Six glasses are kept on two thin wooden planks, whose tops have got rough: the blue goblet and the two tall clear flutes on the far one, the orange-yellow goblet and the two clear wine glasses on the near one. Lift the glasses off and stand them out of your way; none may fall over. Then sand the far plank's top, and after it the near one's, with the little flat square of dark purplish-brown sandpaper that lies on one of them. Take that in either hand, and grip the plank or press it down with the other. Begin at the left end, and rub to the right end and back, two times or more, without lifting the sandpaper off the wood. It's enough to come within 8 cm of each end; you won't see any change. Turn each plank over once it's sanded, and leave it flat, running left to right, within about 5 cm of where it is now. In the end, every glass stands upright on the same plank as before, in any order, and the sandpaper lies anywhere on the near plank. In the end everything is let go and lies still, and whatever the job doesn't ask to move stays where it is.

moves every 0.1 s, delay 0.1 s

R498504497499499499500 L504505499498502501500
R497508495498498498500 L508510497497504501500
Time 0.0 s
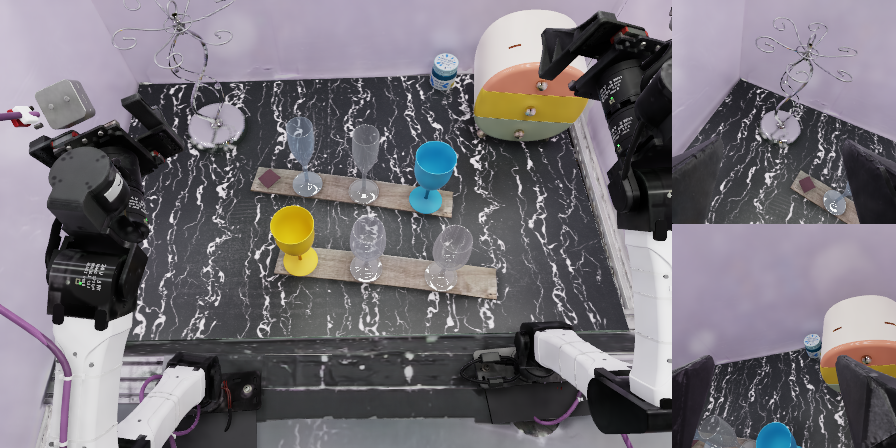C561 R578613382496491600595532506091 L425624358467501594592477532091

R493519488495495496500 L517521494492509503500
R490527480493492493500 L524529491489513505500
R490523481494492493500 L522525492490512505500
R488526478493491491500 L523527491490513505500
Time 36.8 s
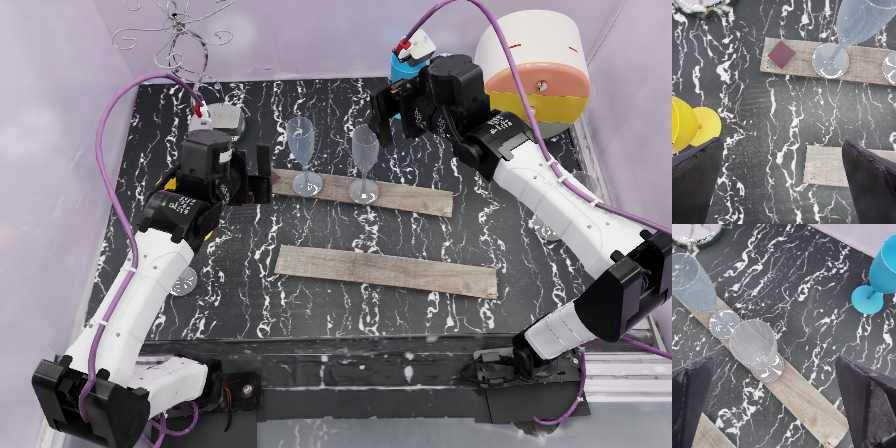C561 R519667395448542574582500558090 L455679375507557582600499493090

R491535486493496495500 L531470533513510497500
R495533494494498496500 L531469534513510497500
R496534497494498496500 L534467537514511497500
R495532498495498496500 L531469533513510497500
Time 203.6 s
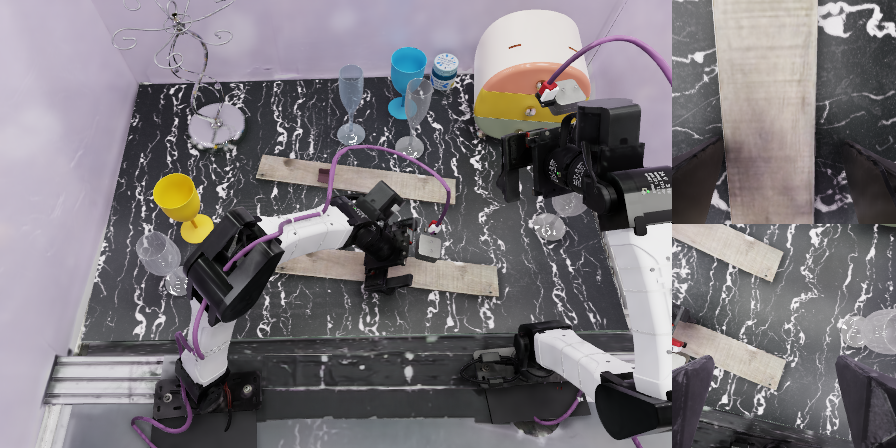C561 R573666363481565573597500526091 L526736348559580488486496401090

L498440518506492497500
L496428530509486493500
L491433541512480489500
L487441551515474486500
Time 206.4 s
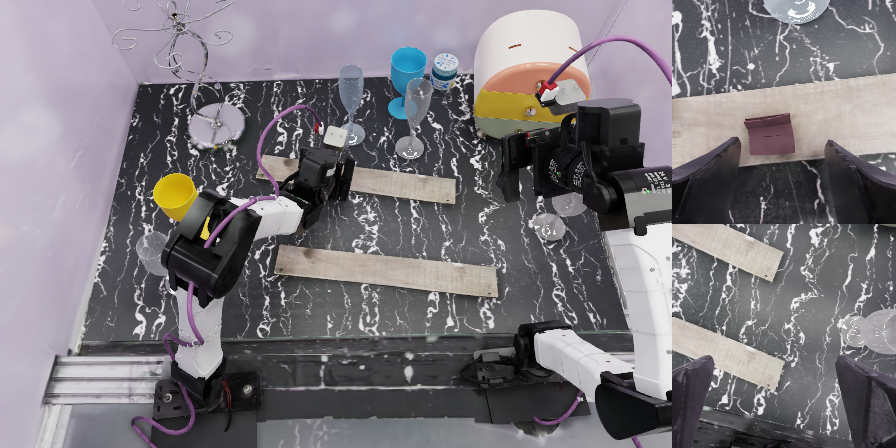C561 R573666363481565573597500526091 L491730408518548586597507476061

L497465525518492490500
L497467522516492491500
L496469520515493491500
L495471518514493492500
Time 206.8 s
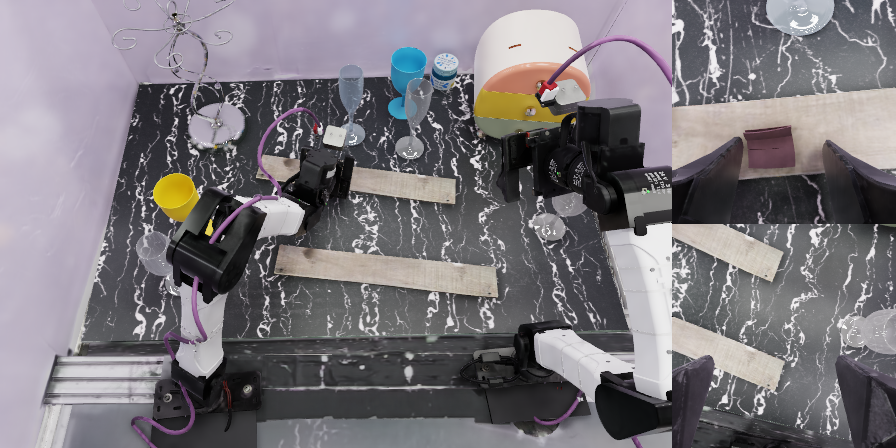C561 R573666363481565573597500526091 L491731410518545587597506477061

L495472518514493492500
L495474517514493492500
L494473516513493492500
L494471515513493492500
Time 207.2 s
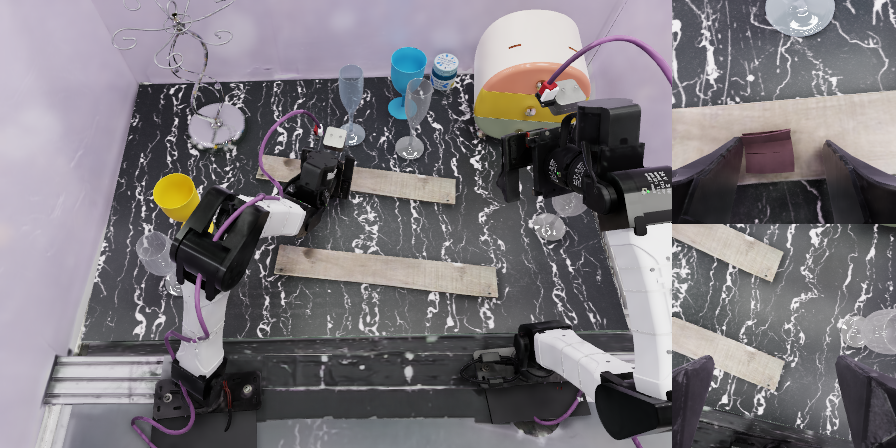C561 R573666363481565573597500526091 L492732411518544588597505477061

L494469515513493493500
L494468515513493493500
L494469515512493493500
L494469514512493493500
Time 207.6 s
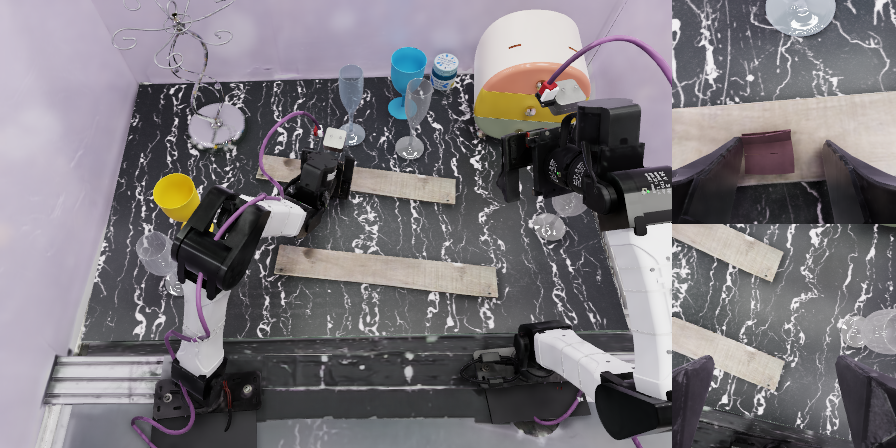C561 R573666363481565573597500526091 L492732411518543588597505478061

L495470513512494493500
L497472512511496494500
L500474510509498495500
L503477508508499496500
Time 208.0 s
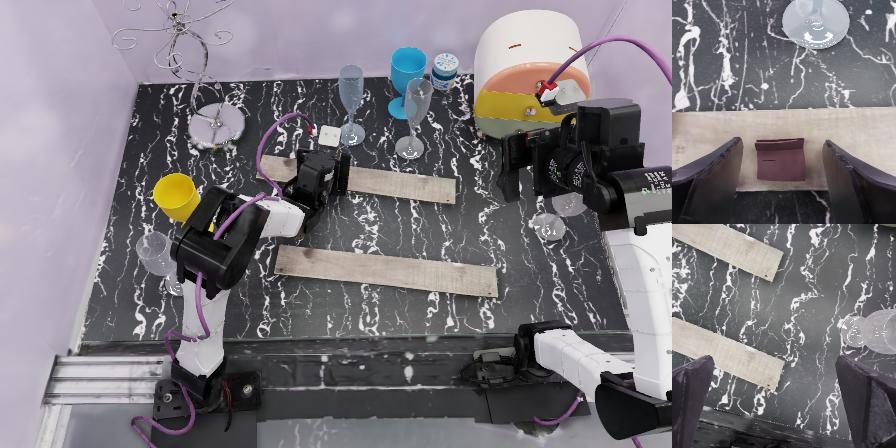C561 R573666363481565573597500526091 L489730413514538591599504483061

L504481505506500496500
L504485503504501497500
L503489501
L502494500
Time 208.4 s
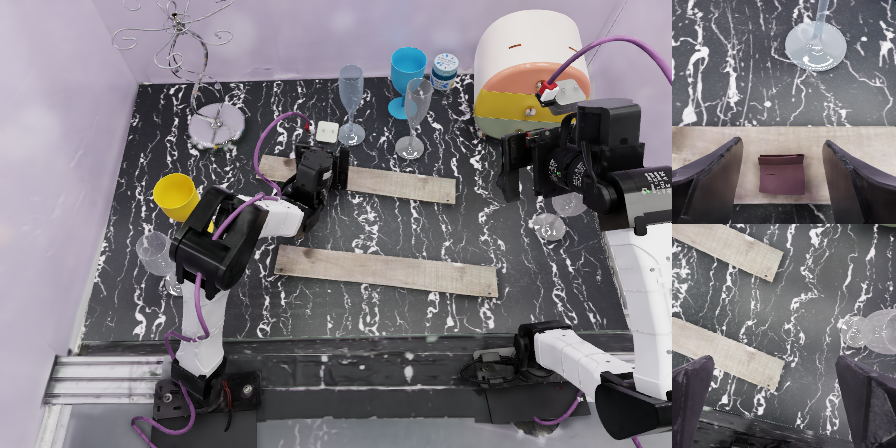C561 R573666363481565573597500526091 L490726415514533593599502484061

L502499499
L502504498
L501505498
L501505498
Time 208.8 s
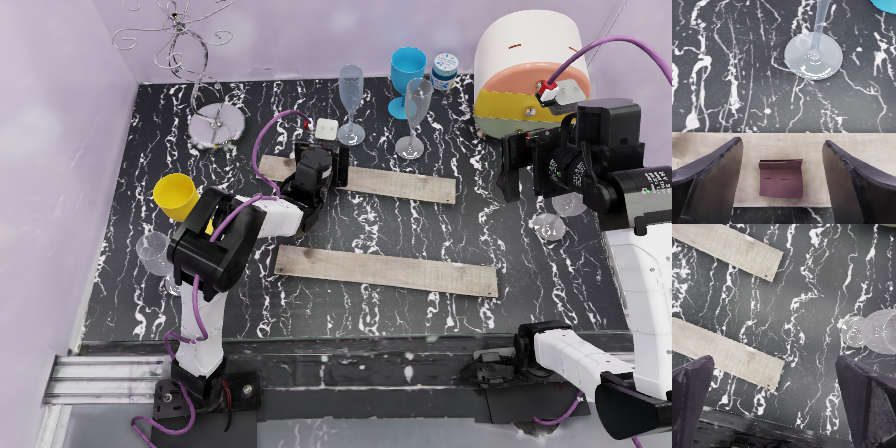C561 R573666363481565573597500526091 L490724415515532594599501484061

L501505498
L500504499
L500504499
L500504499
L499504499
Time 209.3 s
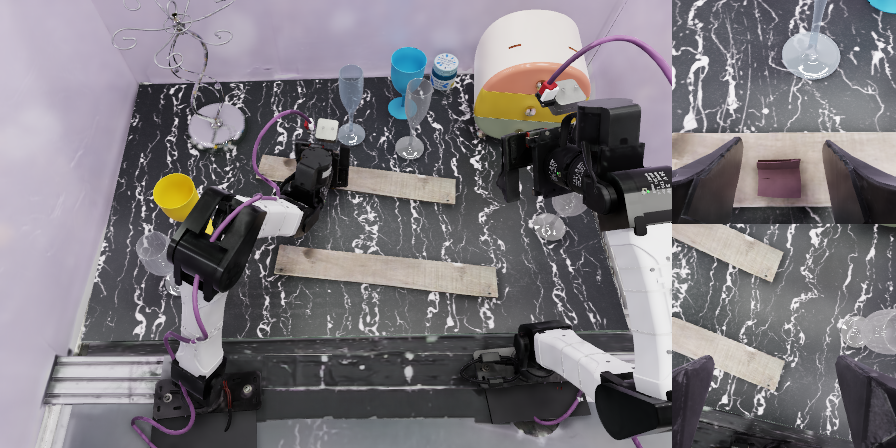C561 R573666363481565573597500526091 L490724415515532594599501484061

L499504499
L499504499
L498507498
L498509498499499501500
L497513497499498501500
L496515497
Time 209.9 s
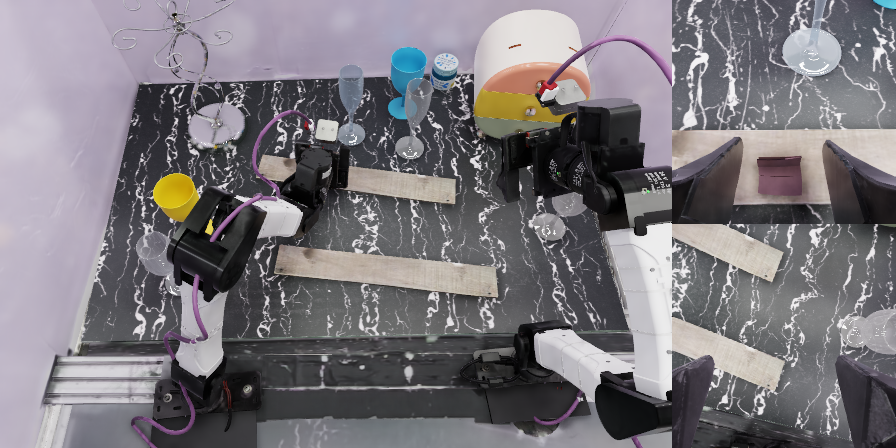C561 R573666363481565573597500526091 L490725414515533593599501484061

L497514497
L498514498500498500500
L499514500
L499515501501497500500
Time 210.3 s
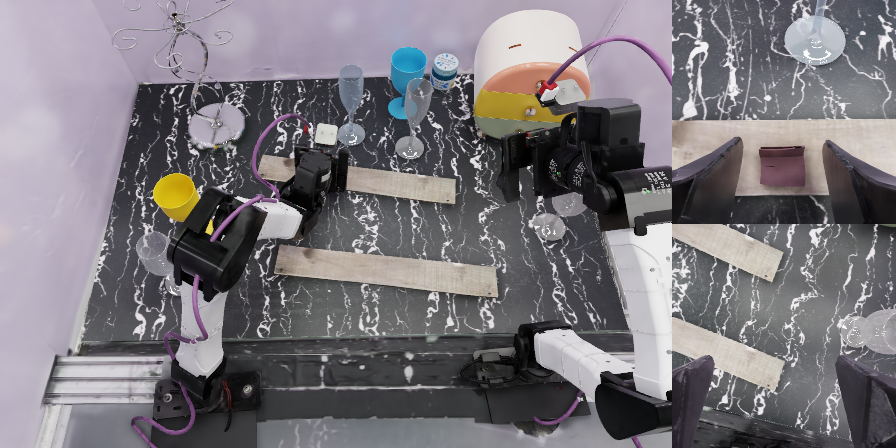C561 R573666363481565573597500526091 L489727413515534593599501484061

L499518501501497500500
L499519500
L499516500
L500512501
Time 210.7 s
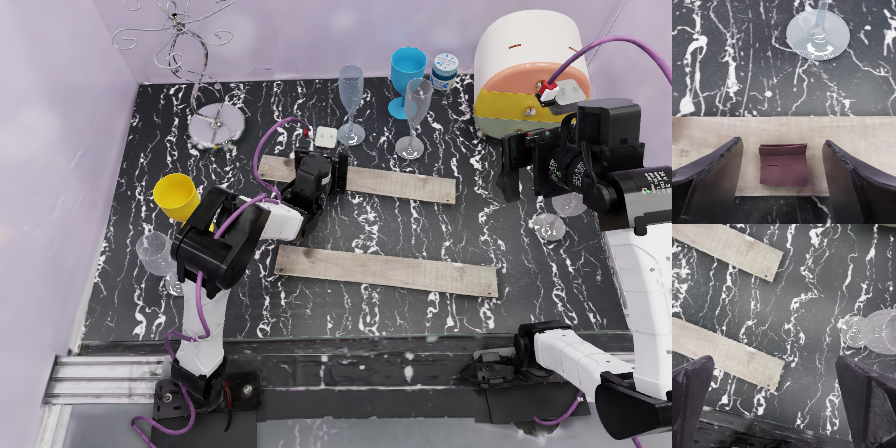C561 R573666363481565573597500526091 L489729413514534593599502484061

L500508501
L501507501
L500507501
L500508501
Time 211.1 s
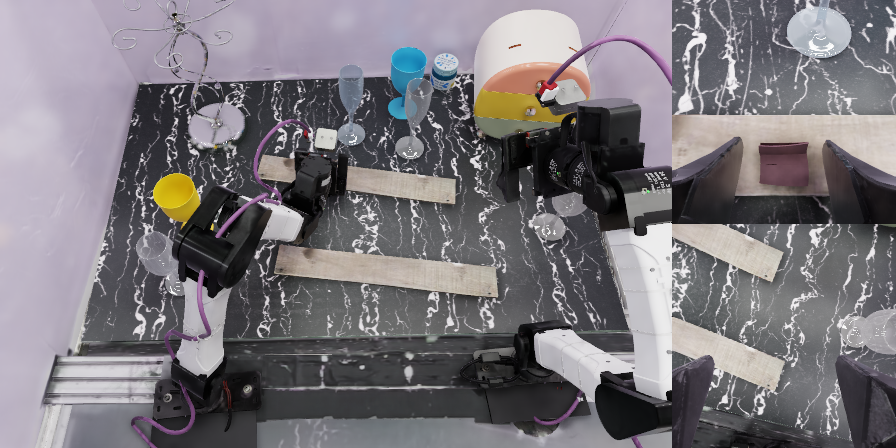C561 R573666363481565573597500526091 L489730413514533593599501485061

L500508500
L500505500
hold
L500498500
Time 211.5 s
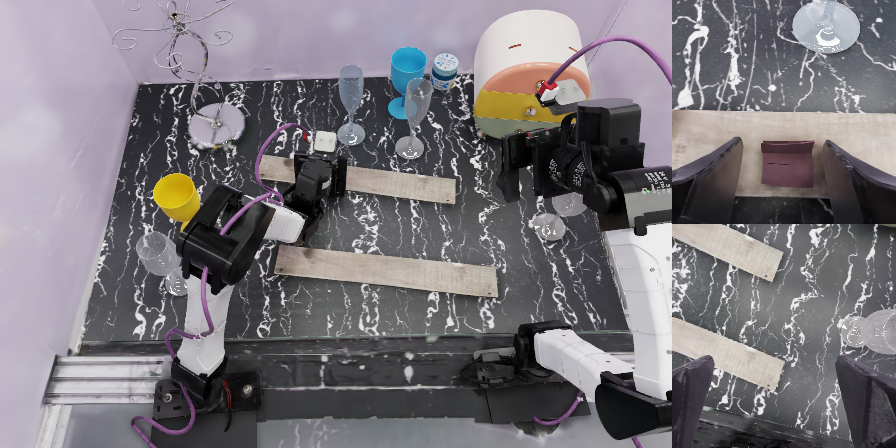C561 R573666363481565573597500526091 L488732413512533593599502487061

hold
hold
hold
hold
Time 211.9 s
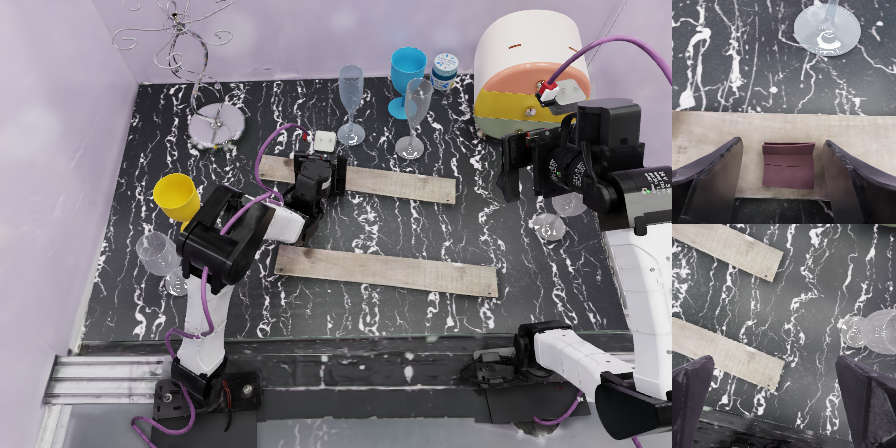C561 R573666363481565573597500526091 L488732414512533594599502487061

L501500500500500500460
L501500500500500500460
L500500500500500500460
L501500500500500500466
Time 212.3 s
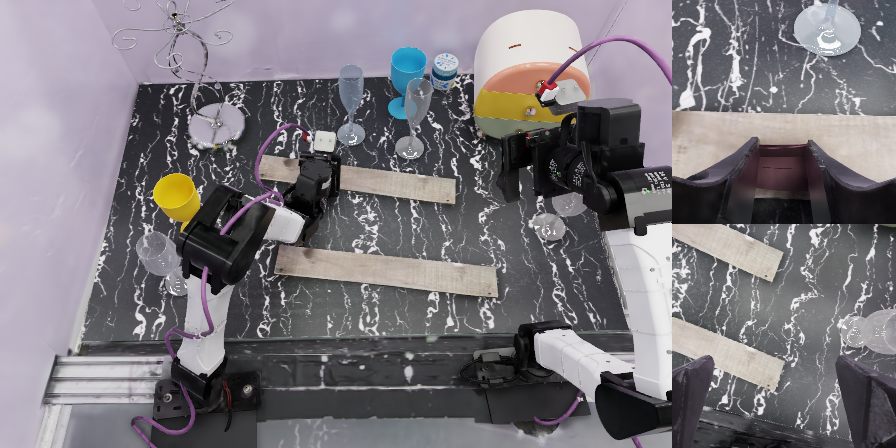C561 R573666363481565573597500526091 L488732414512533594599502487036

L501500500500500500466
L500500500500500500466
L500495500
L501490500
L501475500
L501461499
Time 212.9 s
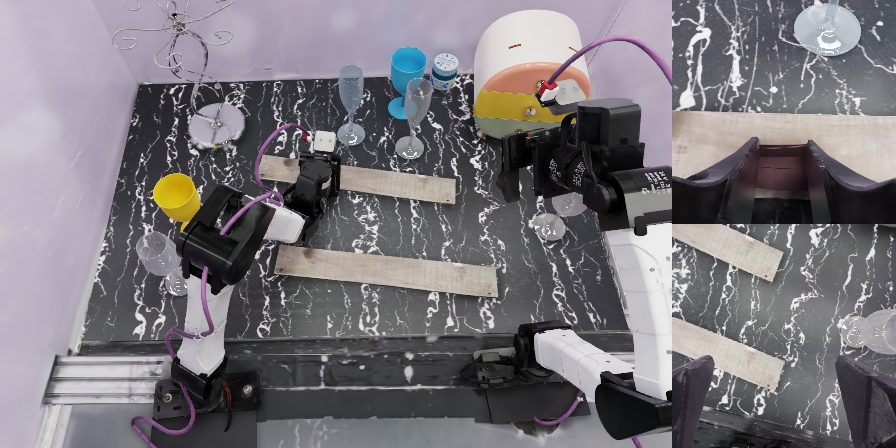C561 R573666363481565573597500526091 L488732413512533594599502487036

L503450483500499500490
L507442469502497499490
L510453457502495499490
L508475449500494500490
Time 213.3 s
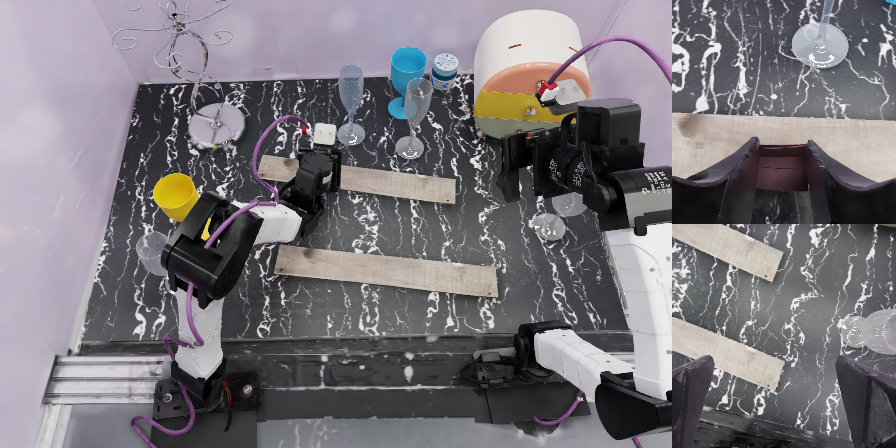C561 R573666363481565573597500526091 L490717407511530595599501488036

L502496450497492502490
L497505451496491503490
L496501453497490502490
L498493454500490500490
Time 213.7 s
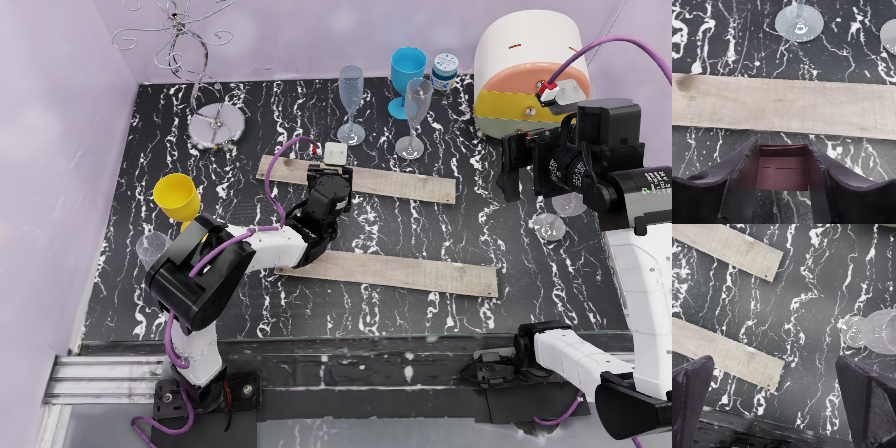C561 R573666363481565573597500526091 L494719392507533594600502492036

L498489454501490500490
L497491454501490500490
L495494454500490501490
L494497454499489501490
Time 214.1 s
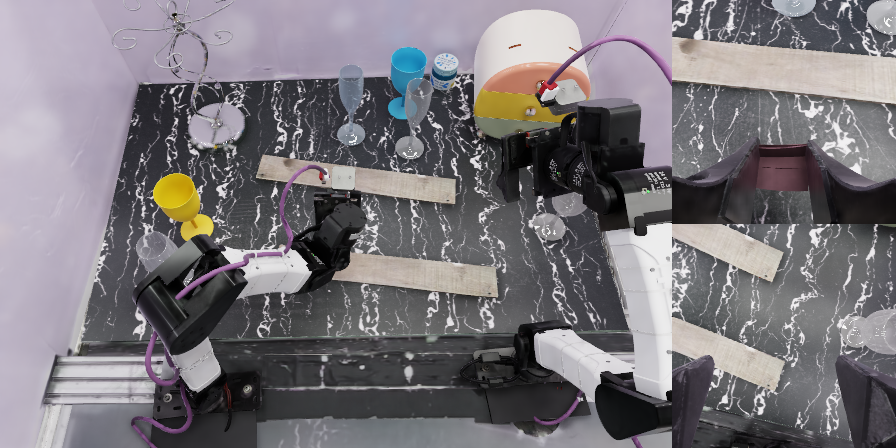C561 R573666363481565573597500526091 L498716377502531595600501497036

L494498453499489502490
L493499453499489502490
L490508460499490503490
L487515469499490504490
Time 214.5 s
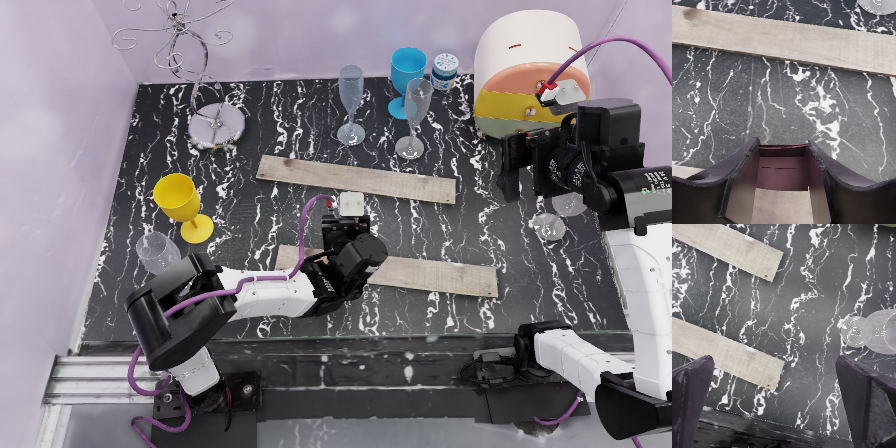C561 R573666363481565573597500526091 L501715363499532595600499502036

L485518477500491504490
L484515486500492505490
L486519491499494506490
L487520496499495506490
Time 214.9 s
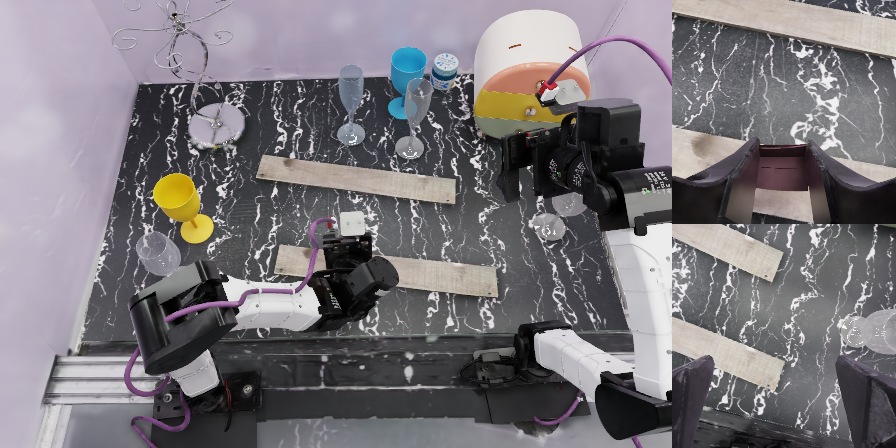C561 R573666363481565573597500526091 L501718358494531595600497507036

L488520497499497506490
L489518497499498506490
L492513498500498504490
L495510499501498503490
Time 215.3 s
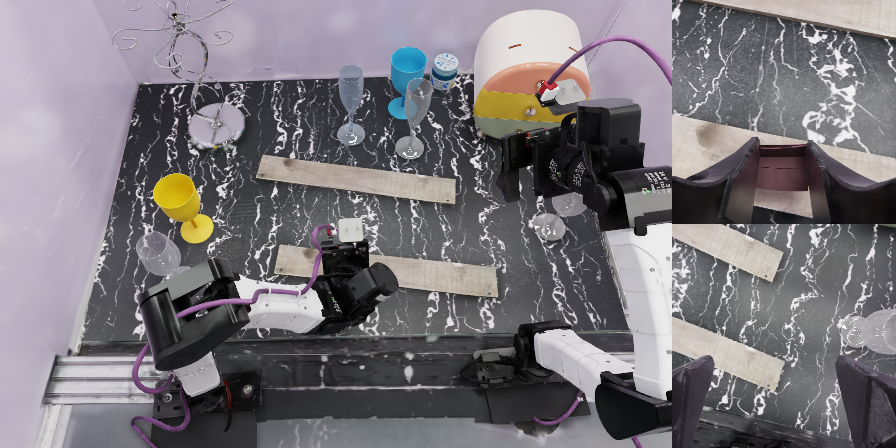C561 R573666363481565573597500526091 L499723358492533594600500509036

L495510499501498503490
L494512499501498503490
L494509499501498503490
L495506499501498503490
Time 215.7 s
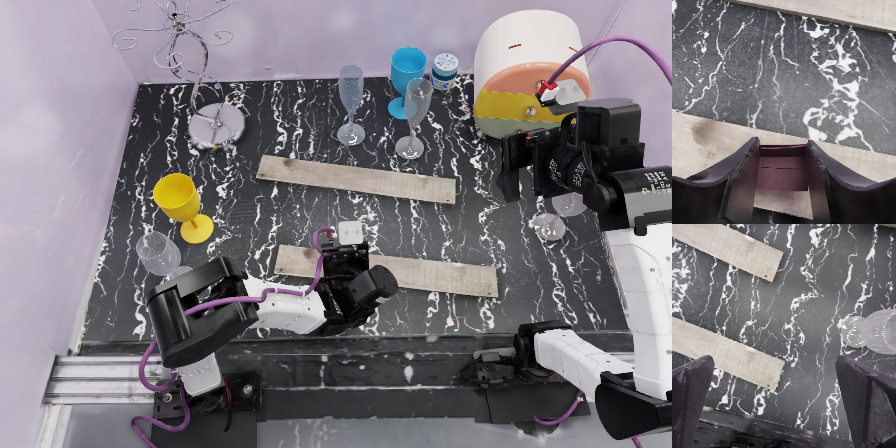C561 R573666363481565573597500526091 L499726358492533594600500509036

L495503499501498503490
L495502499501499503490
L494502499501499503490
L494502499500499504490
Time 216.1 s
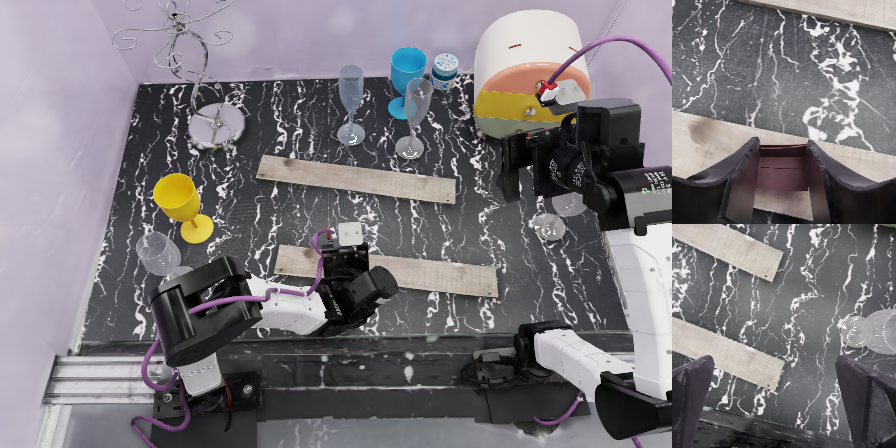C561 R573666363481565573597500526091 L499726358492532594600499509035

L494502499500499504490
L496501499500499504490
L497502499500500503490
L497502499499500503490
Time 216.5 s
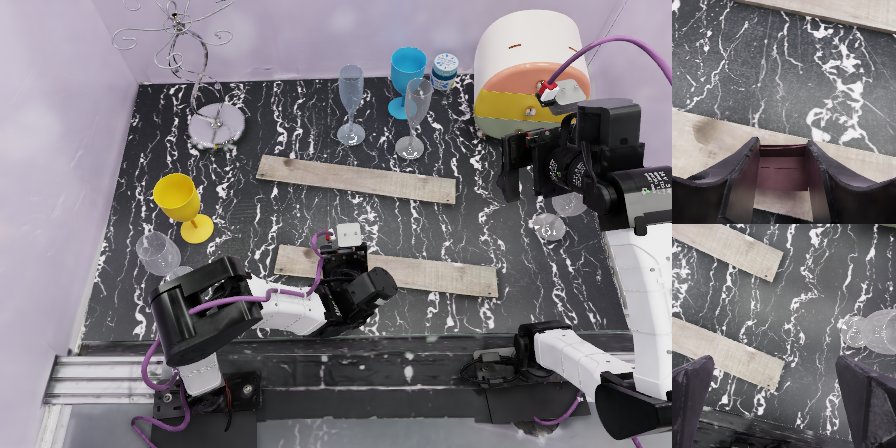C561 R573666363481565573597500526091 L498726358490531595599500510035

L498501499
hold
hold
hold
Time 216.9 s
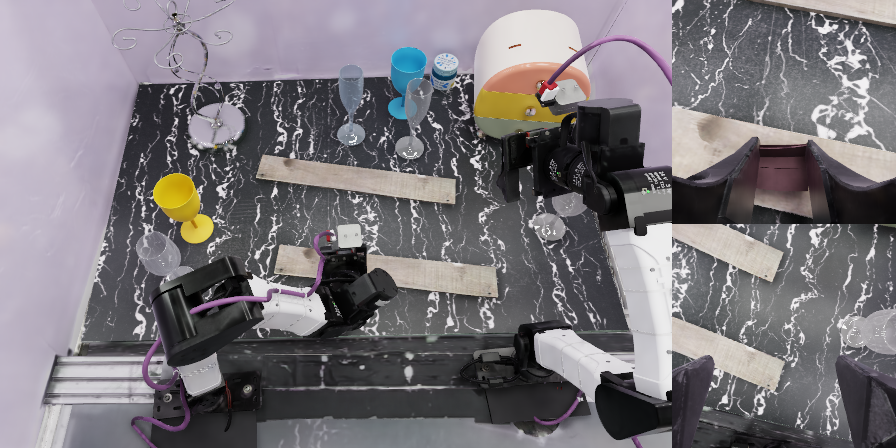C561 R573666363481565573597500526091 L497727357489532594599503510035

L502498501
L502498501
L502498501
L502498501
L502498501
L502498501
L502498501
L502498501
L502498501
L502498501
L502498501
L502498501
R497501505501499500500 L503501500
R495502511 L504504499
R488504524502499501500 L504507499
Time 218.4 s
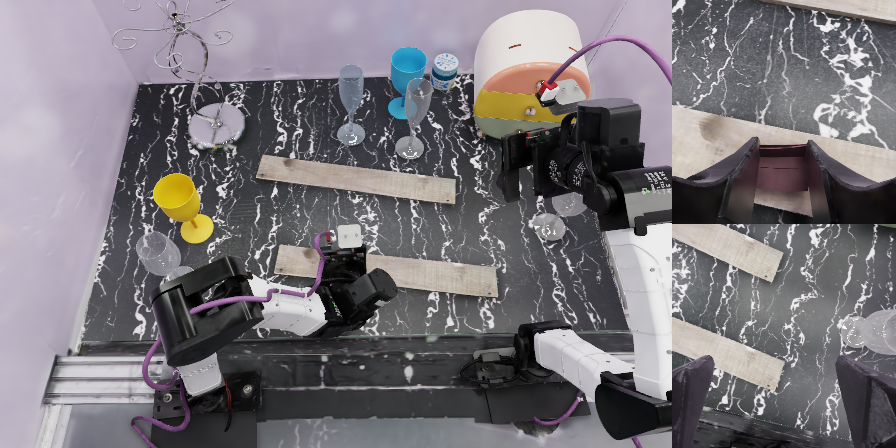C561 R573665364481565574597500526091 L497727357489532594599503510036

R482507535502498501500 L505510499
R482508535 L505510499
R482509538502500501500 L504509499
R482508539504500501500 L504507499
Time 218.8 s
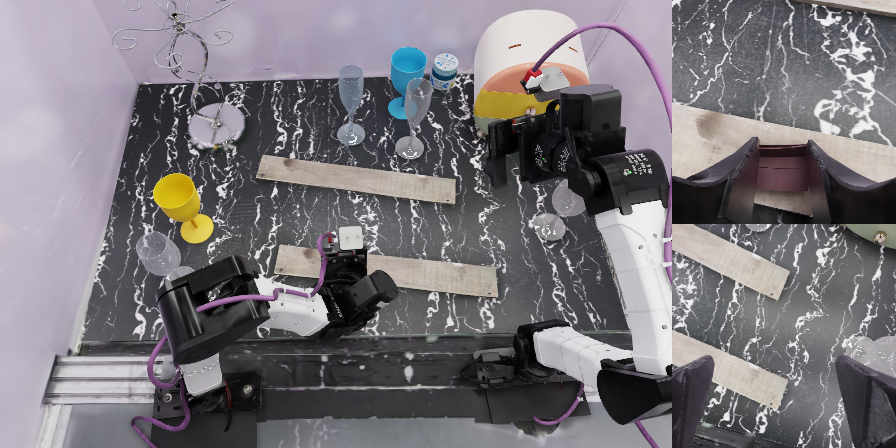C561 R568667373478564574596500528091 L497730357489532594599505510036

R479507543505500501500 L504507499
R483507536504500501500 L503507499
R483509537503500501500 L502508499
R482507539504500501500 L501508499
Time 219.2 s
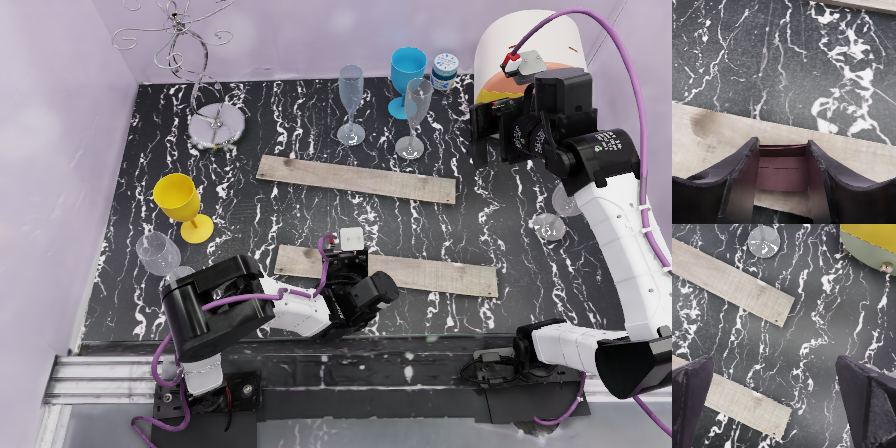C561 R563668383477561576596500529091 L498731357489532594599504510036

R478507543504500501500 L501508498
R481505536504500501500 L500508498
R481500538505500501500 L500508498
R481495539507500502500 L499507498
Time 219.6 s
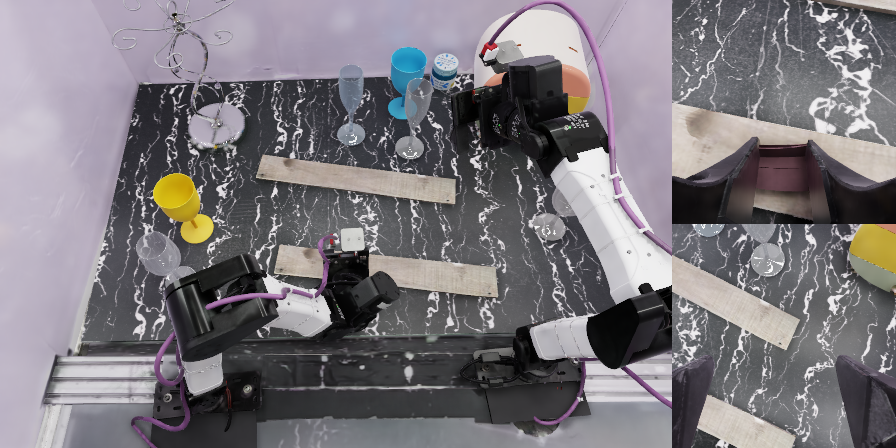C561 R558673393476561576595500530091 L498731357490532594599503510036

R477494545508499502500 L499507498
R480498537506499502500 L499506497
R480502537505499501500 L499506497500500500519
R479501537505499502500 L498506497500500500519
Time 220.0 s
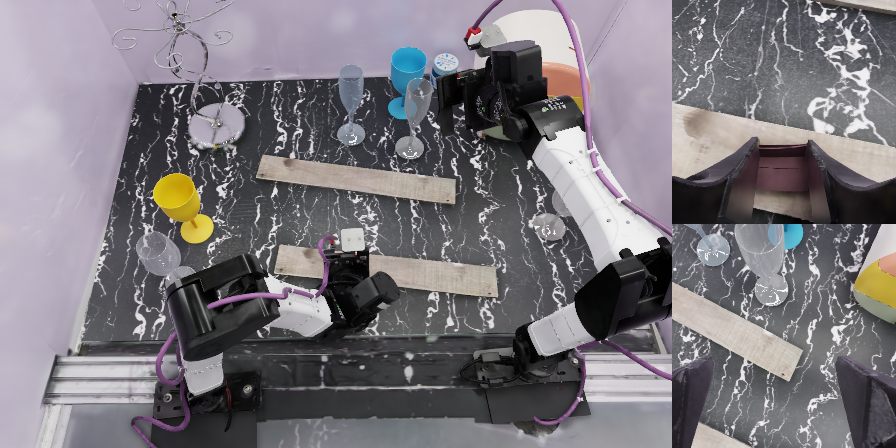C561 R553674404474557578595500531091 L499732357490532594600503510036

R476499543507499502500 L497504498500500500518
R479500536506499502500 L496503499
R481508533505499502500 L496503499
R481514532506499502500 L497502499
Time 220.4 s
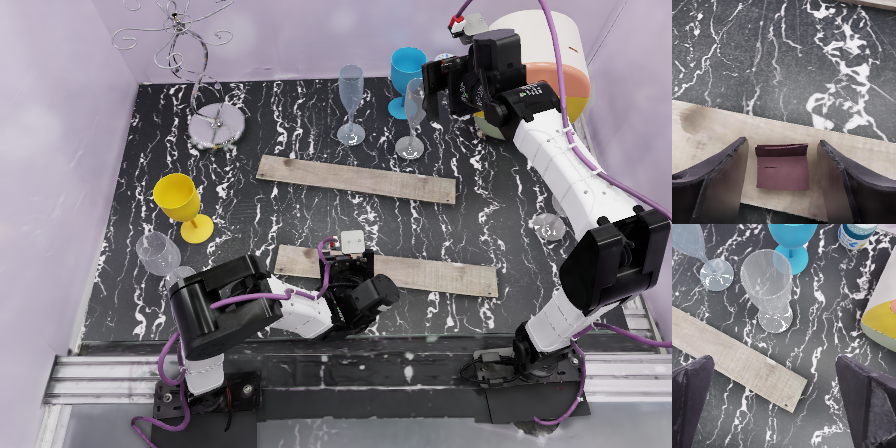C561 R547676415472554579594500533091 L499733357490532594600502509053

R483511528506499502500
R486513520505499501500 L499495500
R490514511504499501500 L499489500
R494511505503499501500 L499474500
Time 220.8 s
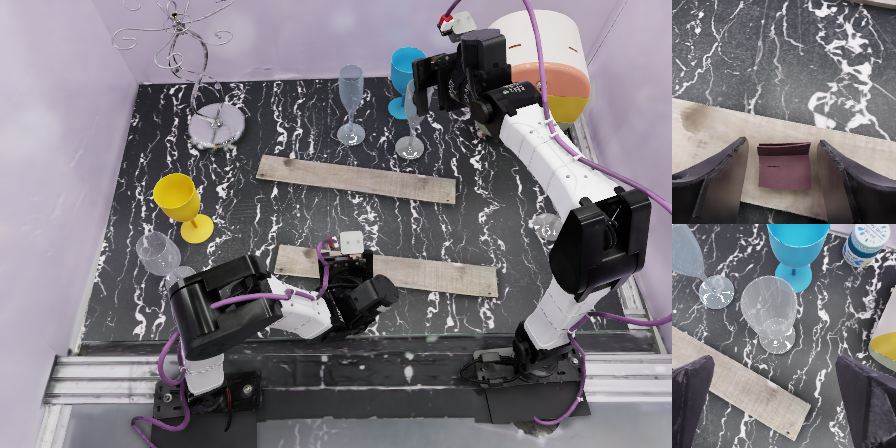C561 R544679422471550582594500534091 L499733357490532594600502510053

R495512502 L499460501
R495509500 L500457501
R495507500 L504452510501501499500
R496508499 L503454518500503500500
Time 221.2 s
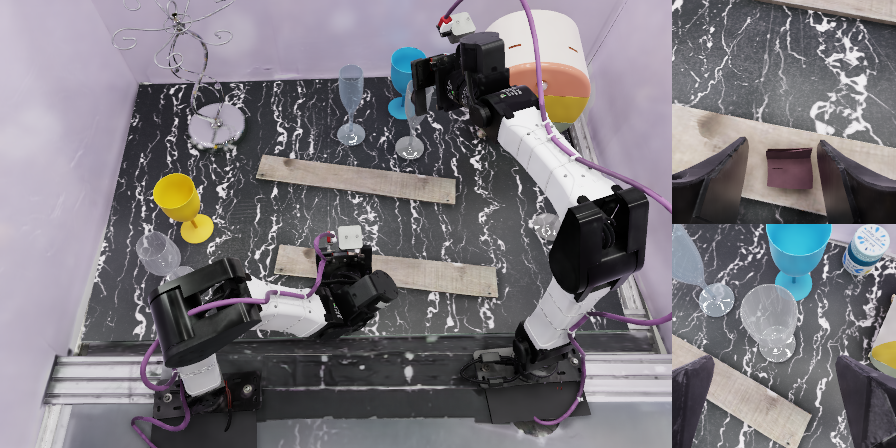C561 R544680423470548583594500534091 L498724357491531595600500509053

R496509498 L501453524499504502500
R496509498 L502462520499504502500
R497507498 L504464526498507501500
R498504499 L506469531497510502500
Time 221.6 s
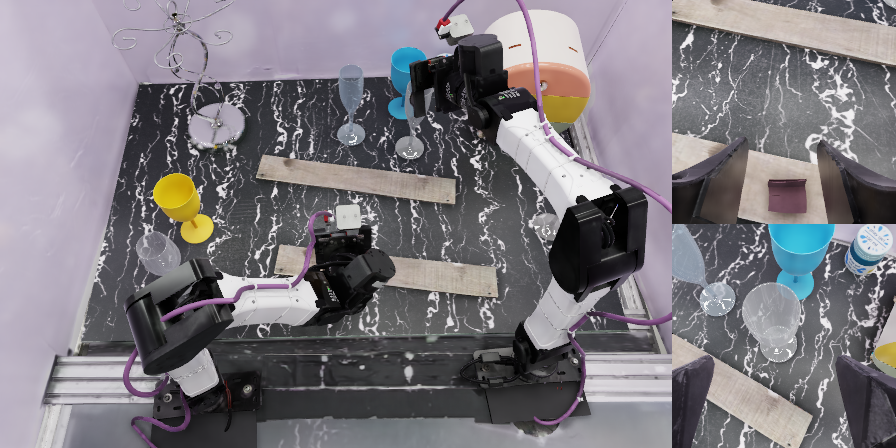C561 R543681422470549582594500534091 L498714362491530595600501509053

R500502500 L506468540497511502500
R501502500 L509467534499510499500
R501502500 L514463534500512497500
L515463535500513497500
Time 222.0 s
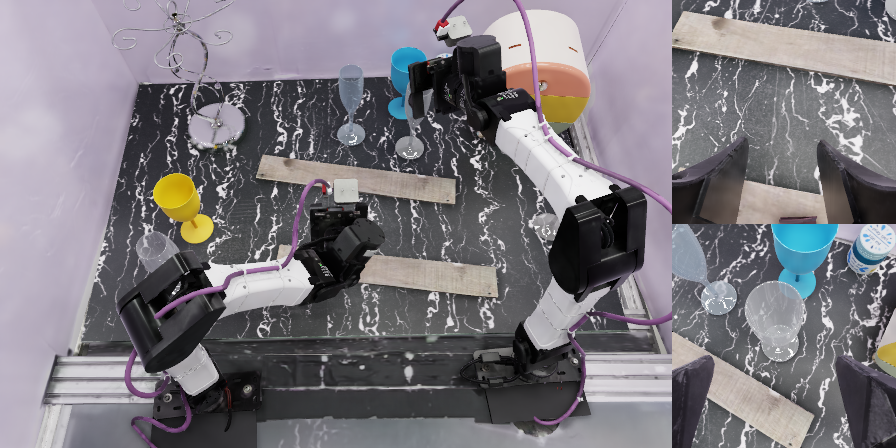C561 R543681422470549582594500535091 L496711371494534594600506505053

L513458543500514497500
L511462536501512497500
L512466535500513498500
L513471534499514500500
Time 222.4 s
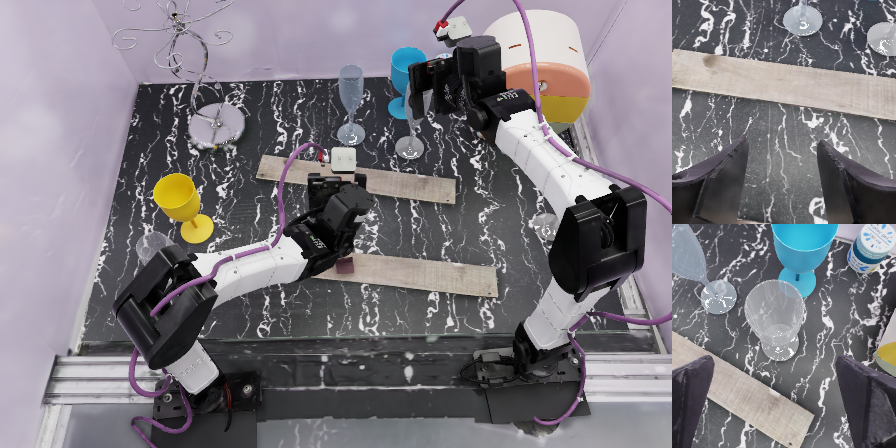C561 R543682422470549582594500535091 L496703382500534594600503499053

L512468541499514500500
L509473534499512500500
L509475532499513501512
L510476532498514501512
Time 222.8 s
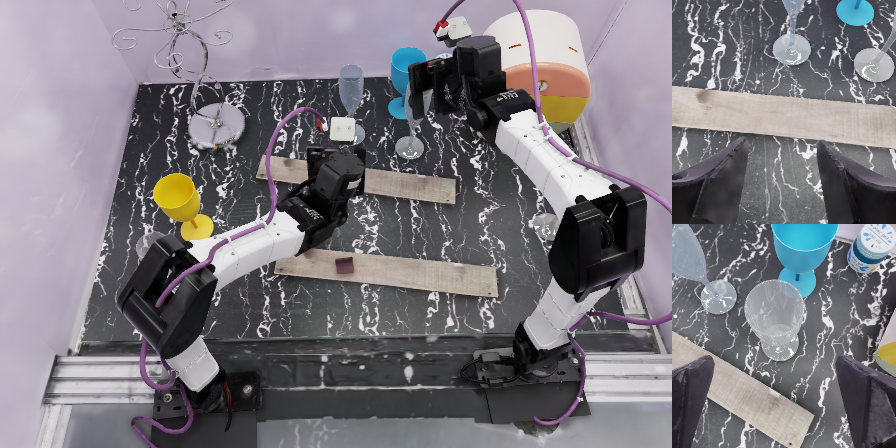C561 R543682422470549582594500535091 L497696393507535594600501492056

L510471539498514501509
L507473533499512500500
L506472532499512501508
L507474531499513501508
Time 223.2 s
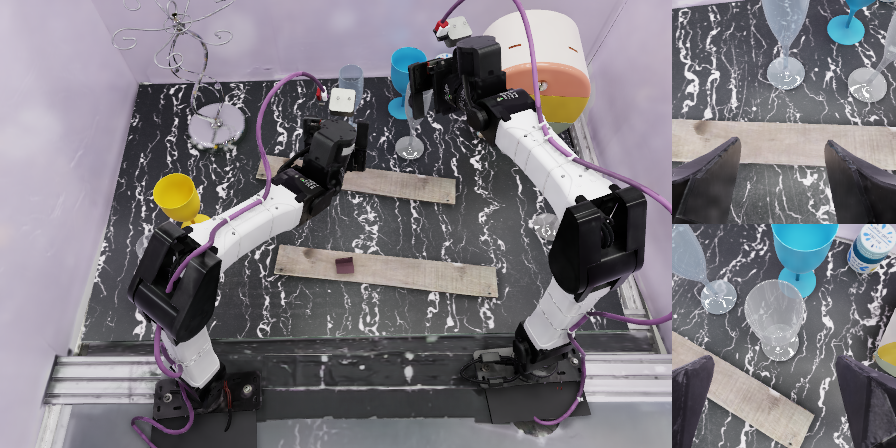C561 R543682422470549582594500535091 L497691403513536592599501486066

L508469538499514501506
L506473531500512500500
L505473530499513501509
L506474530499513501509
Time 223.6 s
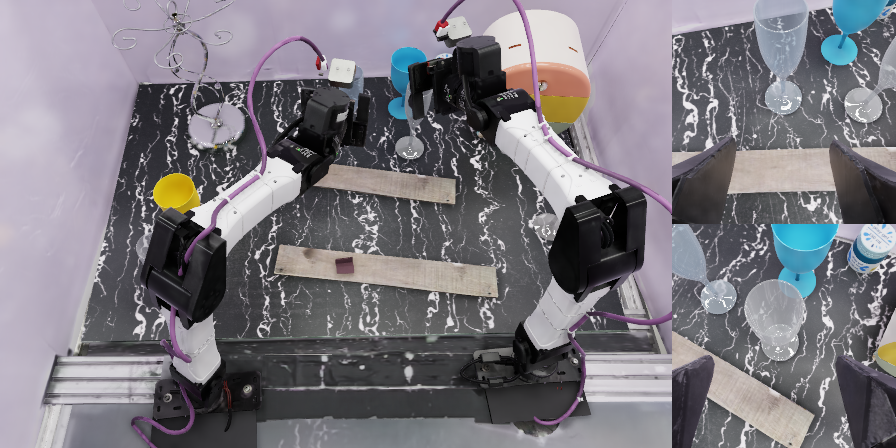C561 R543682422470549582594500535091 L498685414518537591598501480074

L507471534499514501506
L504474529499512500500
L502483523499512501508
L503488518499512501508
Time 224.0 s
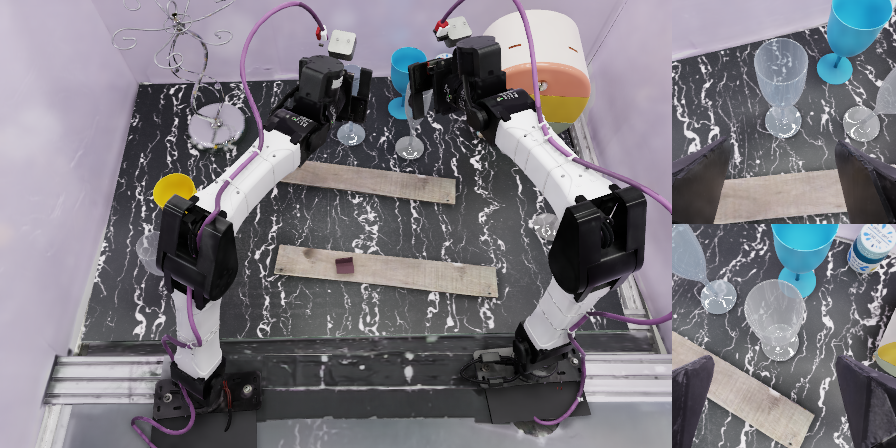C561 R543682422470549582594500535091 L498680424523538590597501475081

L504490517499513501506
L504490516500512500500
L502488514501511500500
L502487511501509499500
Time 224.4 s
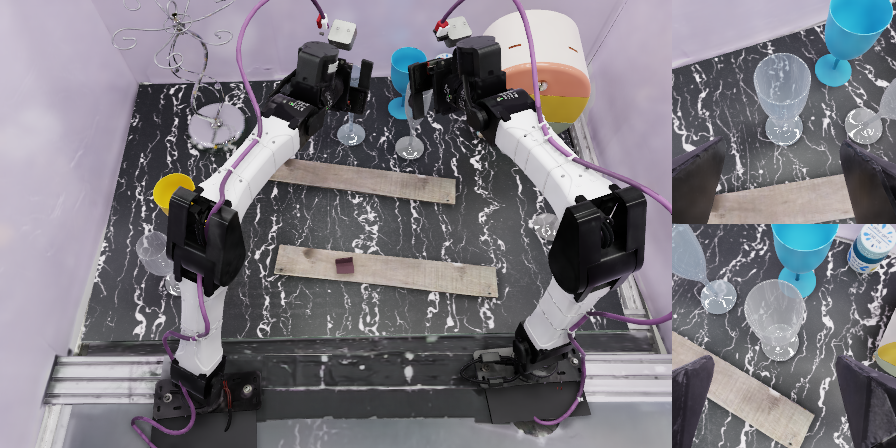C561 R543682422470549582594500535091 L499682429529541587595501468087

L503487507502509499500
L503489505502508499500
L502493503502508499500
L501494503503507499500
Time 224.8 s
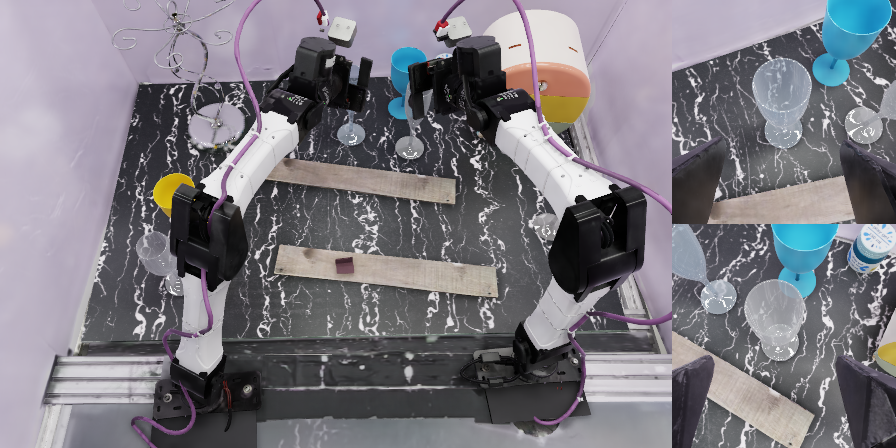C561 R543682422470549582594500535091 L499682431532542585594500465087

L500493503503506499500
L500493503503505499500
L501491503503505499500
L501491503503505499500
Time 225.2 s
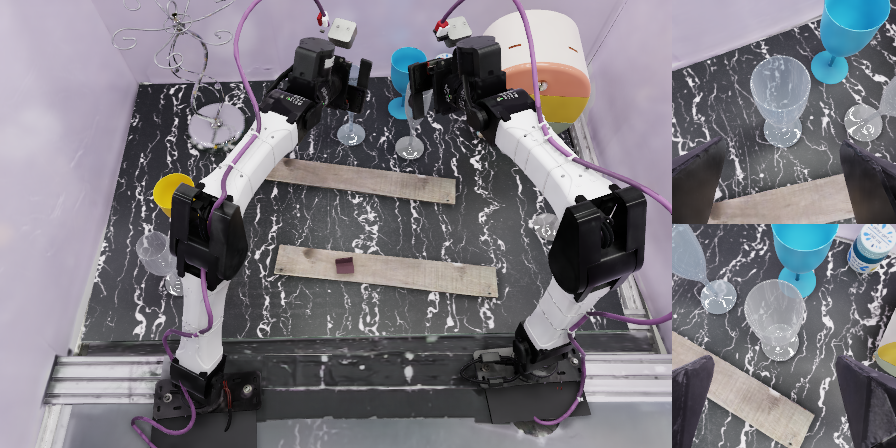C561 R543682422470549582594500535091 L499683431533542585593500464087

L501491503503505499500
L500490503503505499500
L500491503503504499500
L501491503503503499500
L502492502503502499500
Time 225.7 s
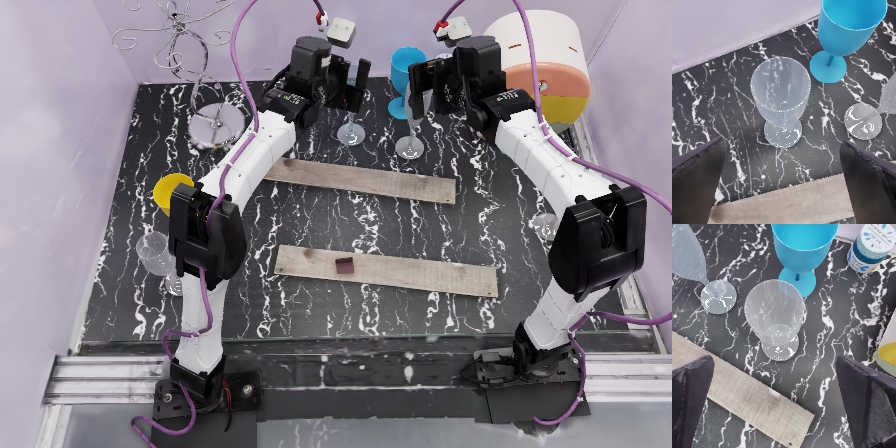C561 R543682422470549582594500535091 L499682431535542584592501461087

L502493501
L502494501
L500496500
L500496500
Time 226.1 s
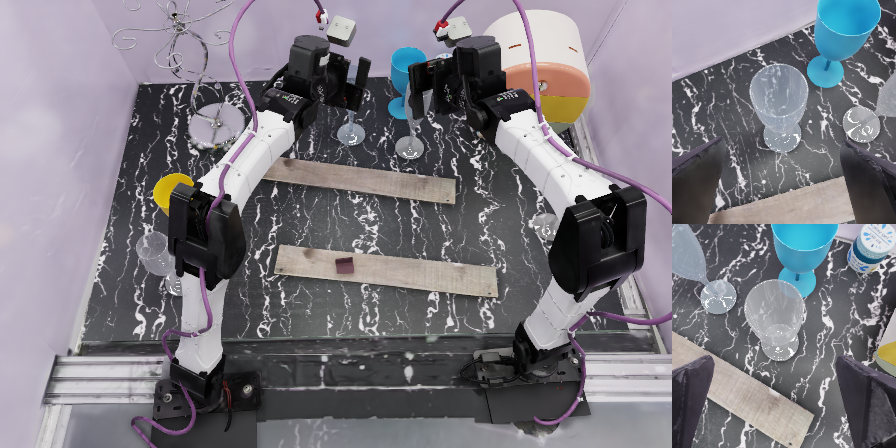C561 R543682422470549582594500535091 L499682432537540584591501459087

L500497500
L500497500
L500497500
L500497500
L500497500
L500497500
L500497500
L500497500
L500497500
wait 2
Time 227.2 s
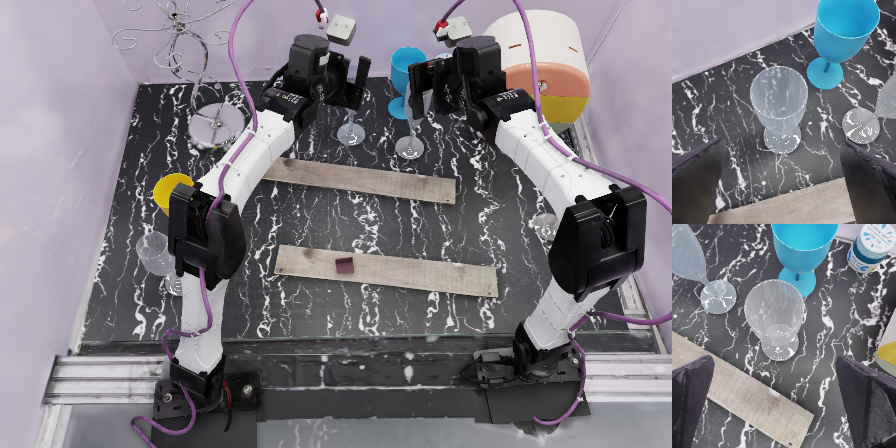C561 R543682422470549582594500534091 L499681432537540584591501459087

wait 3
R499504503 L501505502
R498508506 L502509505
R495518512 L505519512
R493526517 L508530519
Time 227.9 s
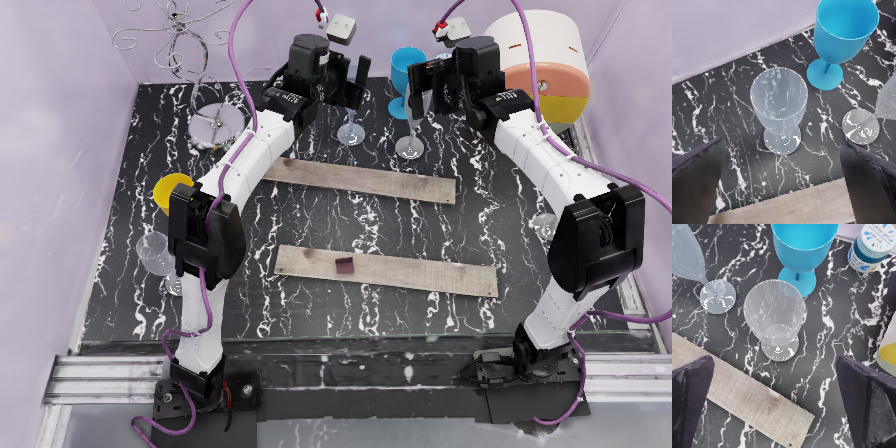C561 R542684423470550581594500534091 L500681432537539584591501459087

R491531521 L509539524
R491529521 L509544524
R491518517503500501500 L506534519
R492510515504500501500 L505523517
